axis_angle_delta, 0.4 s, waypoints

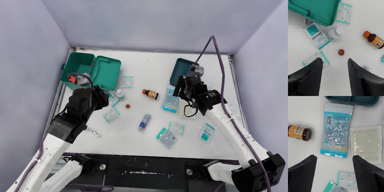R 370 -167 185, 65 3 -76, -15 -97 -17, 59. L 305 220 234, 82 -3 -56, 17 -94 31, 43. Camera 49 10 866, 39 2 -92, 5 -100 0

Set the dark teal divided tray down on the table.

right position: 11.9 -2.7 -4.7; rotation: -0.51 0.64 -0.58 7.1; gripper: 5.8
left position: 4.9 10.0 -2.2; rotation: -0.06 0.37 0.93 37.5; gripper: 4.2
